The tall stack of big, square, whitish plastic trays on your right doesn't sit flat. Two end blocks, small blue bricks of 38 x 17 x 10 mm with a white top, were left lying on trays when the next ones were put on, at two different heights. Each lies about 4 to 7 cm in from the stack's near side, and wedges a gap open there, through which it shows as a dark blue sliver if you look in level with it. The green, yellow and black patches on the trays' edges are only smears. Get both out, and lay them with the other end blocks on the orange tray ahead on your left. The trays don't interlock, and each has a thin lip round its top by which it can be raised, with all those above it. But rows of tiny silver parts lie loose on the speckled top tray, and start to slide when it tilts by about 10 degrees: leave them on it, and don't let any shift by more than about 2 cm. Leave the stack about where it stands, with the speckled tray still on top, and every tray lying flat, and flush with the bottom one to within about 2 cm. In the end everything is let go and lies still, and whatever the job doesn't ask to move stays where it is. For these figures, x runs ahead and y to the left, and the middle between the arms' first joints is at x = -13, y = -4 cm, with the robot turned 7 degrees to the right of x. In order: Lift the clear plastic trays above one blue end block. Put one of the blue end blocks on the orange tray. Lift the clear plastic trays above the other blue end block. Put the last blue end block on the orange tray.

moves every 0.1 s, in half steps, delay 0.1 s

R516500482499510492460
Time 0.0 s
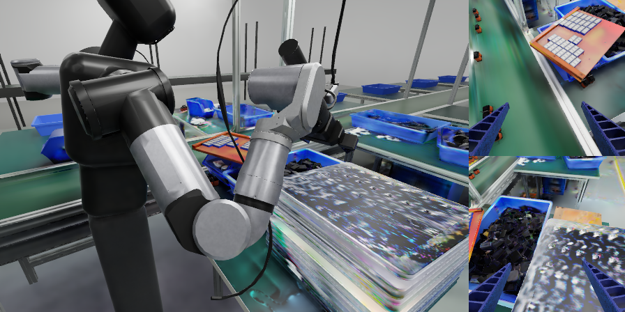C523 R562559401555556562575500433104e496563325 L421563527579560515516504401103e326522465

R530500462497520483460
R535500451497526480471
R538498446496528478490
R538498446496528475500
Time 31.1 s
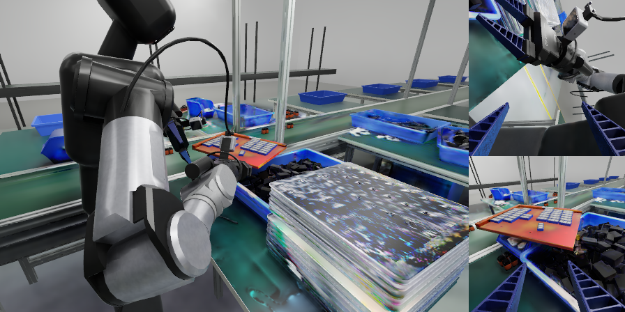C523 R501588437520516597598500479061e474558306 L462576426554526420485410460103e369542513

R497498429
R499502426
R500500428501500498500
R502504428503502500500
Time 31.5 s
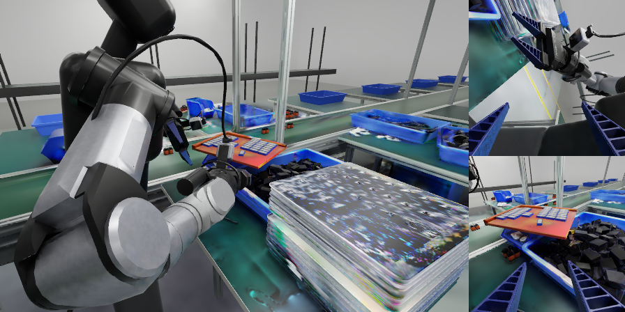C523 R500587423520514597598500480061e464547297 L462576426554526420485410460103e369542513

R506508426501506498500
R508508427500508500500
R510508428502510501500
R513510426503512500500e461466492
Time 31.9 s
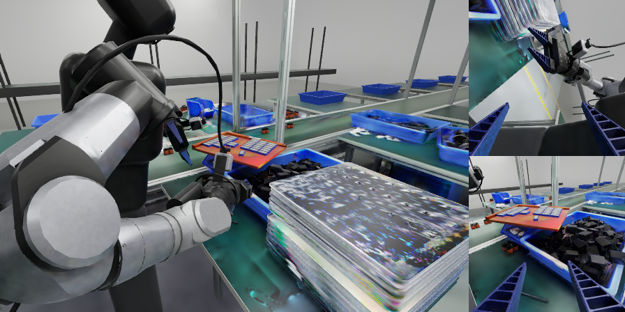C523 R501588409523512597597500477061e454539293 L462576426554526420485410460103e369542513

R515512427501512498500e466470496
R518516430500516500500
R524516429500520500500
R524516431502520501500
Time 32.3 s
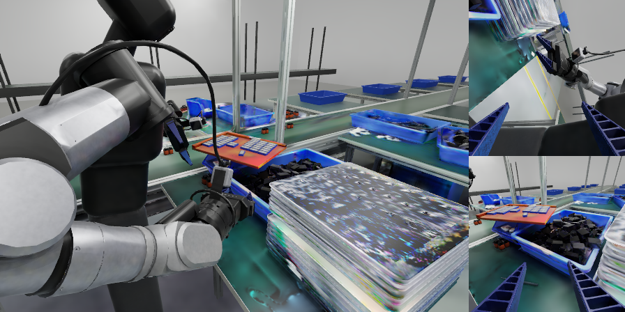C523 R504590394533510594594500467061e446534292 L462576426554526420485410460103e369542513

R528516434501520498500
R530520433501524498500
R531520436500524500500
R533520437500526500500
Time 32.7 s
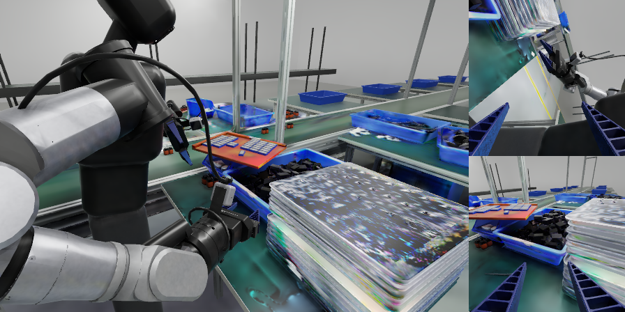C523 R509594381547509588588500453061e437535294 L462576426554526420485410460103e369542513

R537520438501528498500
R530520448503524500500
R532518449503526500500
R536520442501528498500
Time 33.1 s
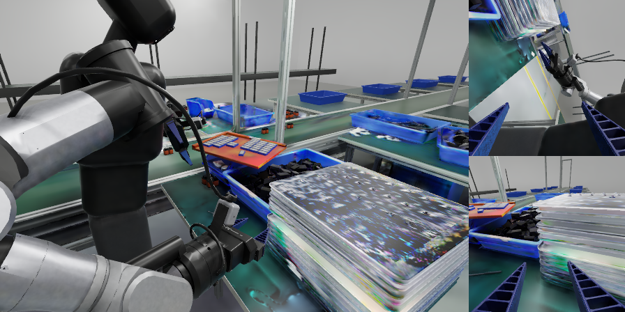C523 R516598370563508578578500437061e430539298 L462576426554526420485410460103e369542513

R532520449500524500500
R530516455500522500500
R527514458501520498500
R524514463501518498500
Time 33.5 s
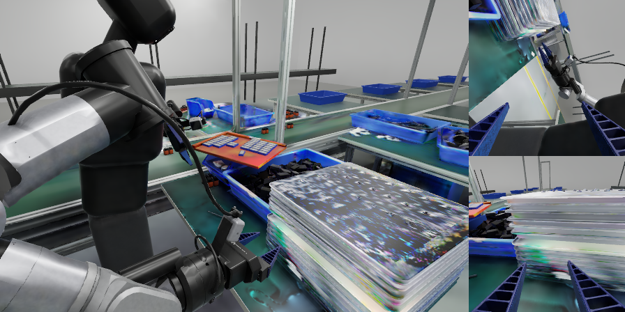C523 R522602360575508566566500425061e425543301 L462576426554526420485410460103e369542513

R519510470500516500500
R516506477500512500500
R514504480501508498500
R513504482501508498500
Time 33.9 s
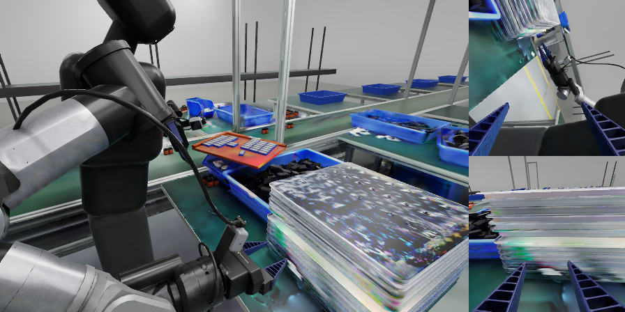C523 R525605355581508558558500419061e422547304 L462576426554526420485410460103e369542513

R509502484500506500500
R509502487500506500500
R509502487
R509504487500506500500
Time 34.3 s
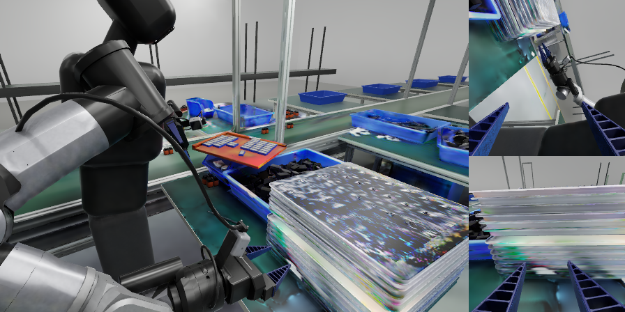C523 R526606352583507555555500417061e422548305 L462576426554526420485410460103e369542513

R508502486500506500500
R507500490
R505500493
R502500497
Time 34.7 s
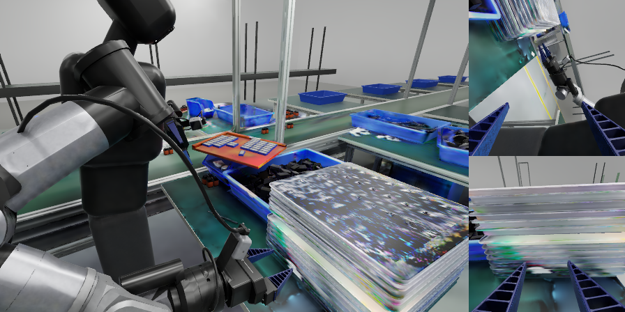C523 R527606350585508553553500415061e421549306 L462576426554526420485410460103e369542513

hold
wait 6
L510502503499498502500e504504501
L536508508496490502500e516518499
L568518514490478503500e530536497
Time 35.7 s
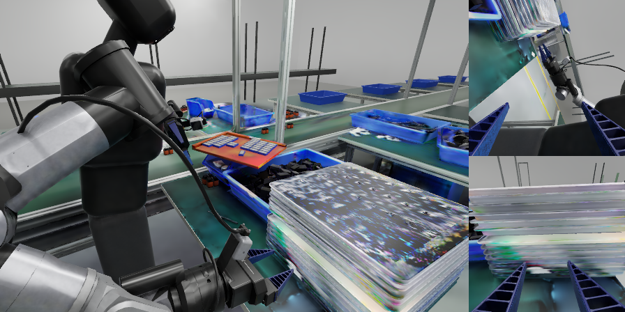C523 R528606350585507553553500415061e421549306 L464576427555526420486409461103e370544513

L594526513485472504500e546552494
L611532506479470505500e566562490
L621538493479470505500e586564486
L619542472479474505500e603560480
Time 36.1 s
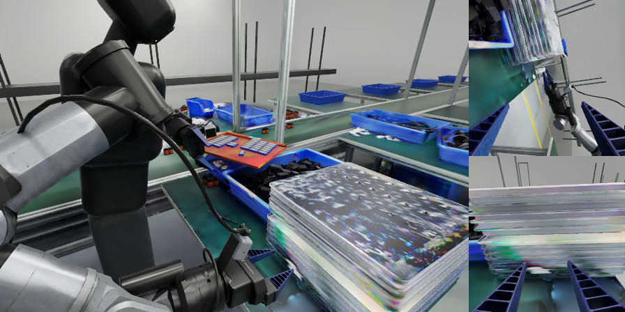C523 R528606350585507553553500415061e421549306 L485581429569519431496405470103e381554511

L610540446479482502500e617552473
L595538423483490500500e625540466
L575534409487494498500e628522461
L560522388489502492500e635508456
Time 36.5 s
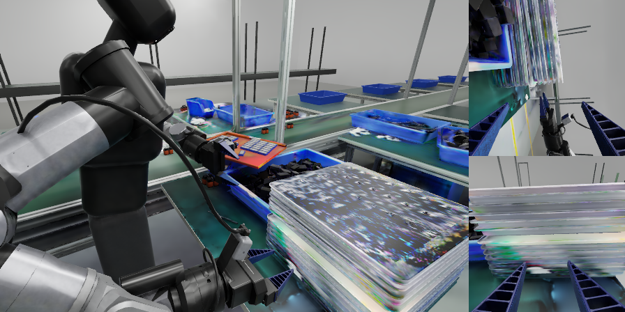C523 R528606350585507553553500415061e421549306 L506589418578510438500401484103e403564505

L530516382494512488500e619500450
L515512403497512488500e595494453
L502506415499514487500e577488457
L495504438500512490500e556488466
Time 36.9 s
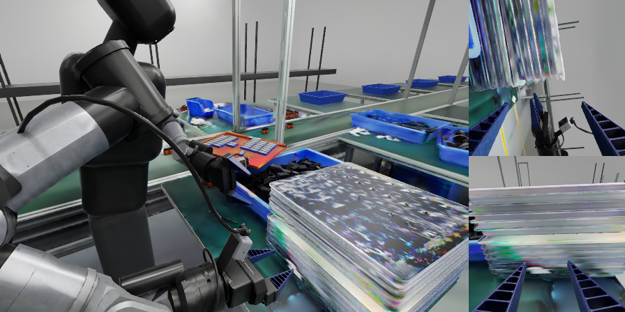C523 R528606350585507553553500415061e421549306 L512591395574500433492401491103e425565496

L495502462500508493500e532492479
L498502486e513496492
hold
hold
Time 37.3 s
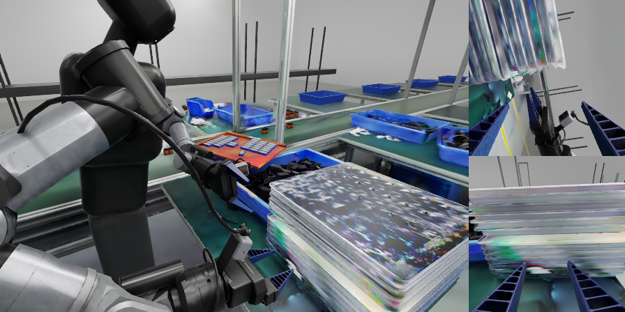C523 R528606350585507553553500415061e421549306 L512591389570497429487401491103e432564491

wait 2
L507498493
L515496486500498500500
L519494484
L520494485499496502500
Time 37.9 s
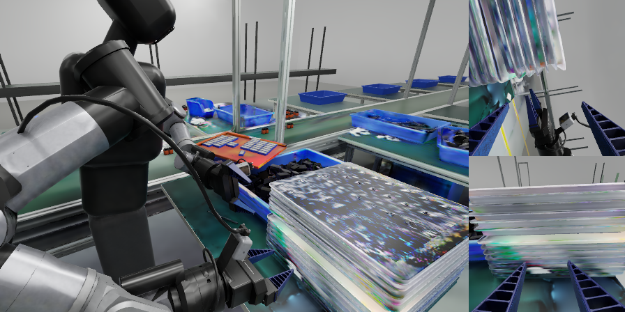C523 R528606350585507553553500415061e421549306 L513590387571497430487401491103e433564490

L520494485
L517492483
L519496487500498500500
L523494489
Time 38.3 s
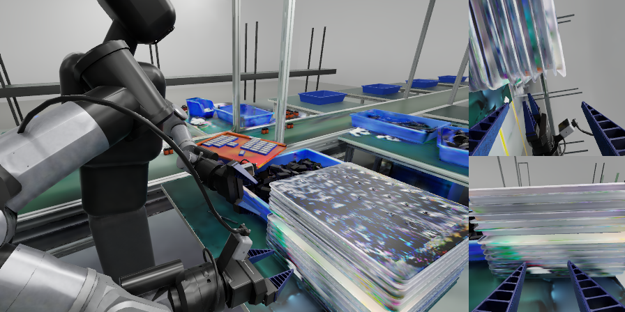C523 R528606350585507553553500415061e421549306 L517589383572497431487401491103e435565486

L525496496
L526498501
L516500502
L513498502
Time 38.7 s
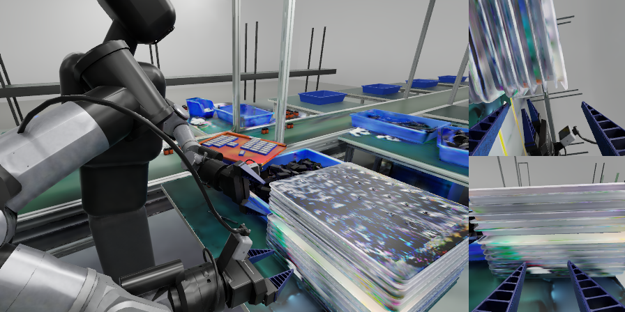C523 R528606350585507553553500415061e421549306 L521589383573497431488401491103e438565484

L516498502
L518500503
L509490501
L502480501
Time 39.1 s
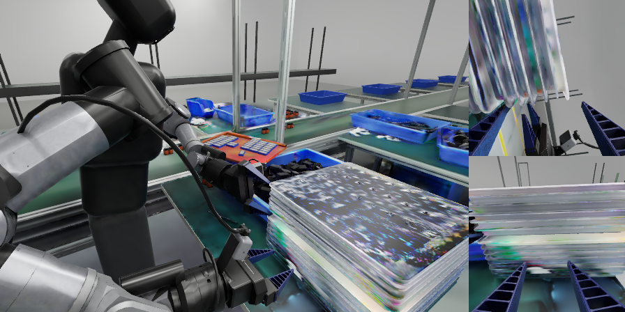C523 R528606350585507553553500415061e421549306 L524589383573497431488401491103e439563484

L502472501
L502472501
L503466500
L504464498
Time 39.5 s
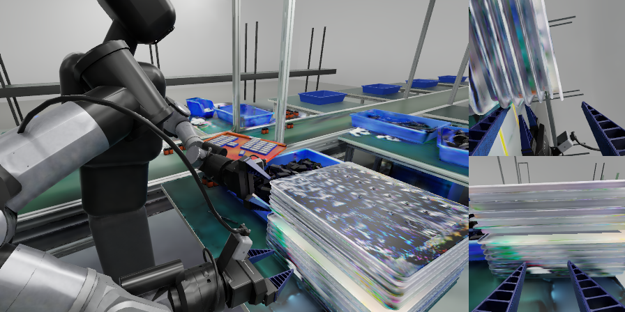C523 R528606350585507553553500415061e421549306 L525586384573499431488401490104e439562485

L504474498
L503482500
L503488500
L503488500
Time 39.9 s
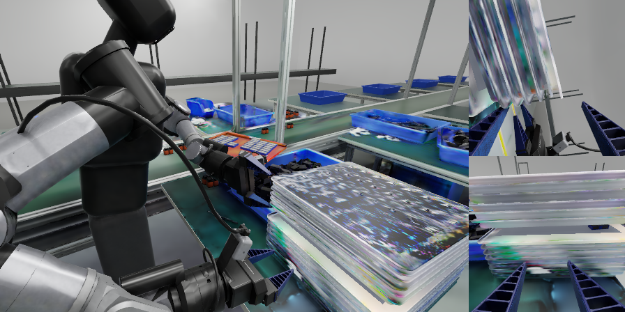C523 R528606350585507553553500415061e421549306 L525583384572498431488401490104e439562486

L503488500
L501488498
L503492500
L502496501
hold
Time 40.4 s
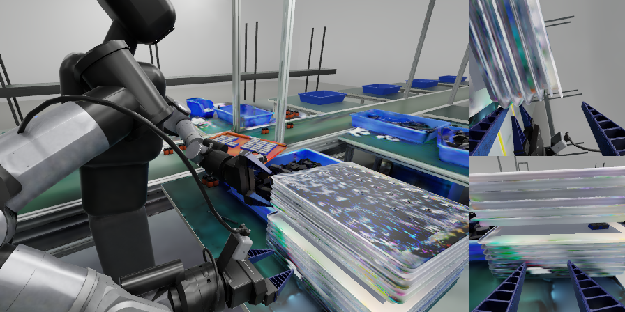C523 R528606350585507553553500415061e421549306 L525582384572498431488401491104e439561486

hold
hold
R513498485
R525498469
R535498454498496499500
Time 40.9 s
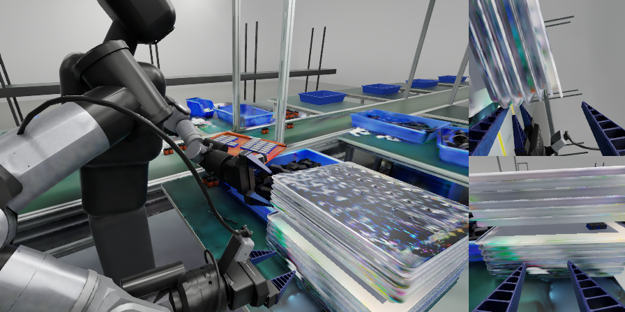C523 R529606348585507552553501415061e423549305 L525582384572498431488401491104e439561486

R541498446498494499500
R534498456
R534500456499496502500
R538500451
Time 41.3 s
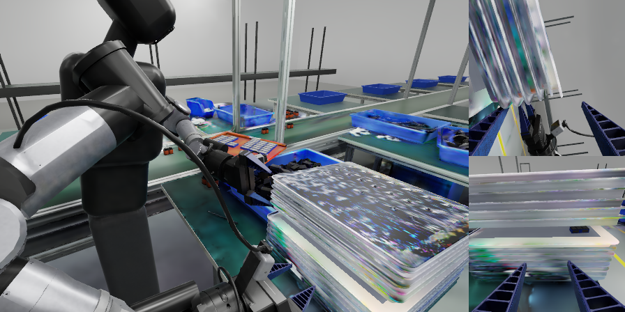C523 R536605339583507555555500417061e431548300 L525582384572498431488401491104e439561486

R535498454497496500500
R530500462
R527498465499496502500
R524498470
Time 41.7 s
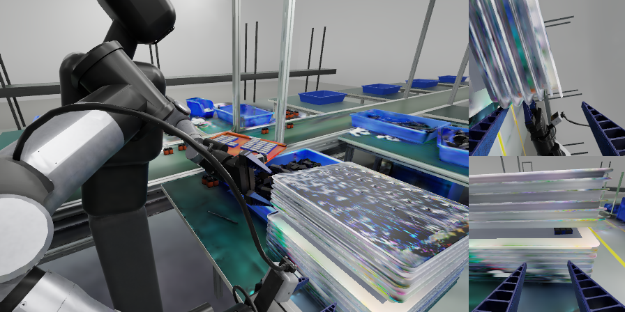C523 R543605330582508557557500418061e440547297 L525582384572498431488401491104e439561486

R519500477
R514500480
R508502489
R506502492500498500500
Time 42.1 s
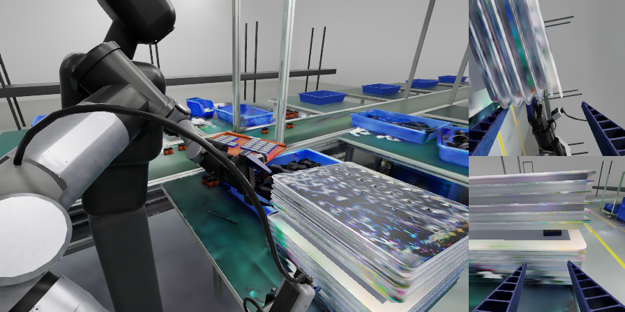C523 R547605325581508558558500418061e445546296 L525582384572498431488401491104e439561486

R506502492
R507502490
R505502493
R506502495499498502500
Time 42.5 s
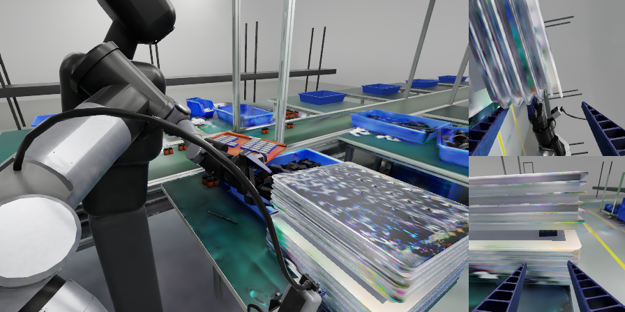C523 R548604323581508558558500419061e447547296 L525582384572497431488401491104e439561486

R507502493
R503502495
hold
hold
